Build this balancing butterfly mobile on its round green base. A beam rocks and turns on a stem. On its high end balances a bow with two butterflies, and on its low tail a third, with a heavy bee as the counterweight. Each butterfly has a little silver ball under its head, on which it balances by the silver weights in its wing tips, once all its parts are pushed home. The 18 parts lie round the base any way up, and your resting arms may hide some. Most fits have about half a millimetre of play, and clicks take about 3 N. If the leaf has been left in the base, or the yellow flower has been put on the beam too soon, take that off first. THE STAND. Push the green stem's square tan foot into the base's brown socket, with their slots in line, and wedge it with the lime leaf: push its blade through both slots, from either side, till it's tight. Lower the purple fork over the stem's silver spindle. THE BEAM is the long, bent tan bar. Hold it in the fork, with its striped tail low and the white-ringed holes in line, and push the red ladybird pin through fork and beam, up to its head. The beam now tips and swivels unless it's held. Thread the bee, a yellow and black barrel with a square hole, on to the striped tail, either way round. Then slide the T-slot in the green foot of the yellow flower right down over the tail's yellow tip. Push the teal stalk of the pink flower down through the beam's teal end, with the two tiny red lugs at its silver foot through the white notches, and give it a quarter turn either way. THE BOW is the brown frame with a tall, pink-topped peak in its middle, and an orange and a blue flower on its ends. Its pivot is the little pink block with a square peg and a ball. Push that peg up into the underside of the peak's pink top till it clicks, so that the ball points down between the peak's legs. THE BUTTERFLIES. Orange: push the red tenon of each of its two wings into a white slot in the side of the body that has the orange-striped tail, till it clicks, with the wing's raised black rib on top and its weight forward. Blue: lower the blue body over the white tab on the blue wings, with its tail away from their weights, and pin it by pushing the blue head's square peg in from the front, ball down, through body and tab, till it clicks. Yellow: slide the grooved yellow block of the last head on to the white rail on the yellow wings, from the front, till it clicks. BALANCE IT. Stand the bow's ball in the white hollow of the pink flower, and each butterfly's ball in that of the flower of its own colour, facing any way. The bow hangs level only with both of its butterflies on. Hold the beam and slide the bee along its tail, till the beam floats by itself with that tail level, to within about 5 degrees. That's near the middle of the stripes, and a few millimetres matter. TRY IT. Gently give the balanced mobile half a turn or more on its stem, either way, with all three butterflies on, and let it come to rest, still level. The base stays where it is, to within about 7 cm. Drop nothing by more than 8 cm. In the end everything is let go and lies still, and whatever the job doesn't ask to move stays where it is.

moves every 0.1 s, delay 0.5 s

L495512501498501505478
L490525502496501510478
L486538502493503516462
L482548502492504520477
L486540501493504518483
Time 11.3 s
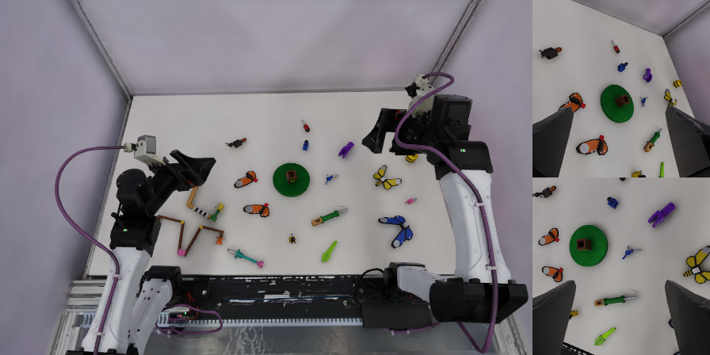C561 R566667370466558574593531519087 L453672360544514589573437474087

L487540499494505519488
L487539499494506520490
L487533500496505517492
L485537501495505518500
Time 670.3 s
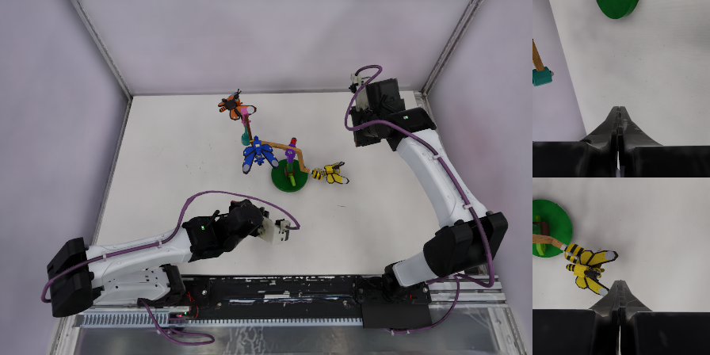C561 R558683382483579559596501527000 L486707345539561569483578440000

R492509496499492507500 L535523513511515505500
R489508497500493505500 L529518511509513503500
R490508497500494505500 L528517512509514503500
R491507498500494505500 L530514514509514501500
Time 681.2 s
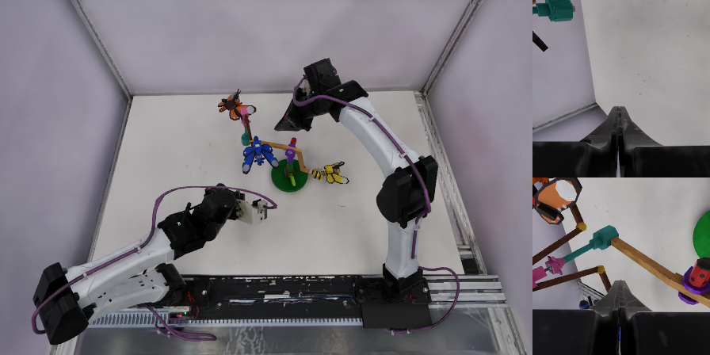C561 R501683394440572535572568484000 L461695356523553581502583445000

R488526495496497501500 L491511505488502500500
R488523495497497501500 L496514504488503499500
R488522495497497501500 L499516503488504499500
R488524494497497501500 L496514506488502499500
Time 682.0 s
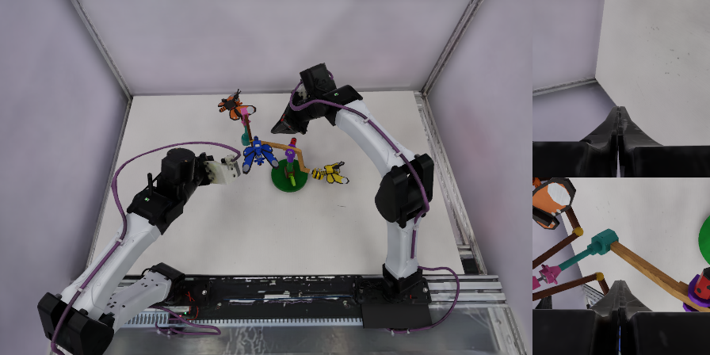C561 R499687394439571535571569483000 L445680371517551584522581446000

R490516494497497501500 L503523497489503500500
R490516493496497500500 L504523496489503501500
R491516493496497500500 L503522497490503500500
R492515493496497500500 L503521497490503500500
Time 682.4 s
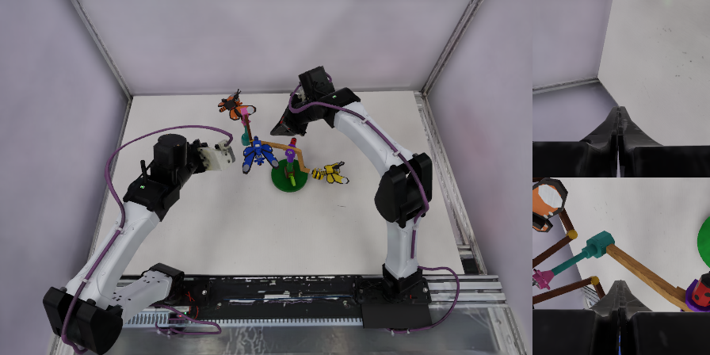C561 R499689394439571535571569483000 L443676375517551585525581447000

R495512495497498500500 L503522495490503500500
R498506498 L504523493490503501500
L505525491490503501500
R500497501 L504525490490503501500
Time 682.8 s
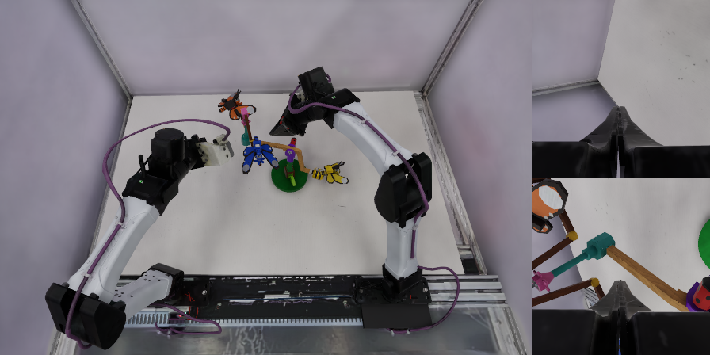C561 R497691394439571534571569484000 L443675378518551584527580446000

R500497501 L504525490490503501500
R500498500 L504525490490503502500
R500498500 L504524490491503502500
R501498500 L503521491492502502500
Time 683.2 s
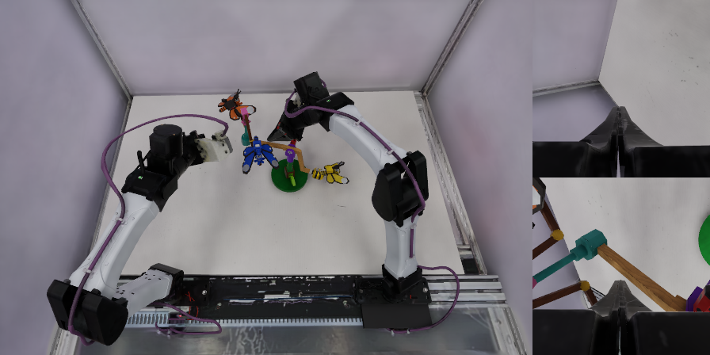C561 R496693392438572531571568483000 L443674379518551584527580446000

R501498500 L502517493494501501500
R500498500 L501513495496501501500
R500498500 L500510497497500500500
L501506498
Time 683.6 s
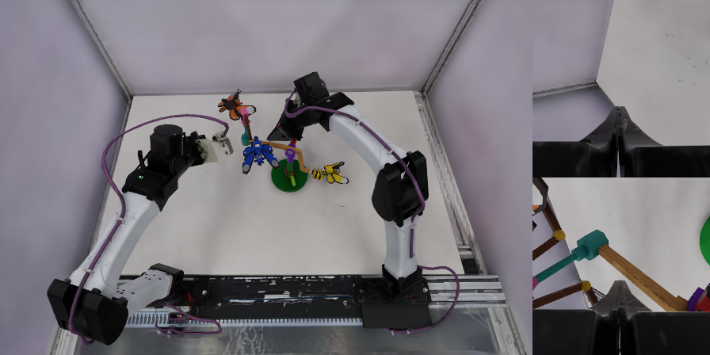C561 R496693393438572531571568483000 L443676378519553582526578443000

hold
hold
hold
L501498501
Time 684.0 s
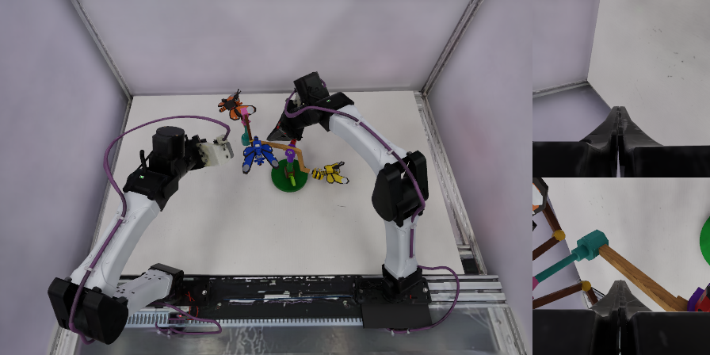C561 R496693393438572531571568483000 L443680376519558579525575439000

L501498501
L500498501
L500498501
L500498501
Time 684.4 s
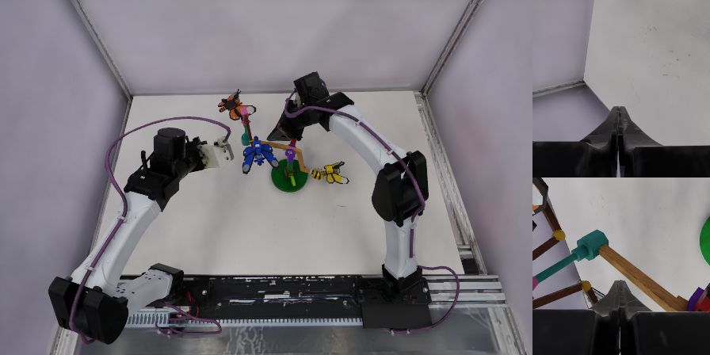C561 R496693393438572531571568483000 L443681376519558579525575438000

L500498501
L500498501
L500498501
L500498501
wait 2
R500501500
R499503499
R499505499
R499507498
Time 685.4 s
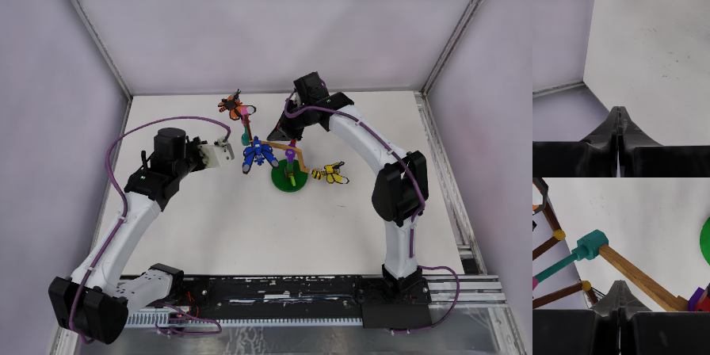C561 R496693392438572531571568483000 L444681376520558579526575439000

R499509499
R500510499
R500508500
R501508500
R501508500
R501509500
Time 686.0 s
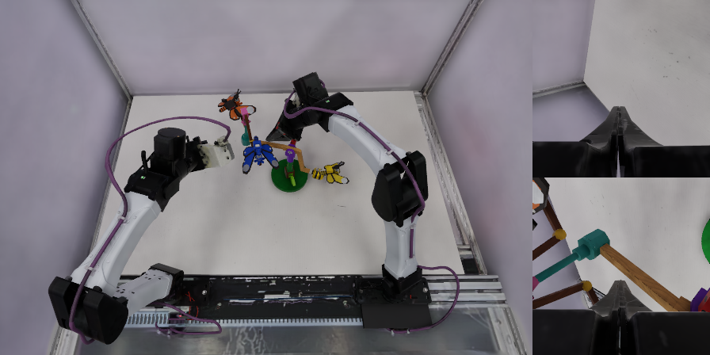C561 R495694392438572531571568483000 L444681376520558579526575439000

R501506500
R501504501
R502504500
R502503500
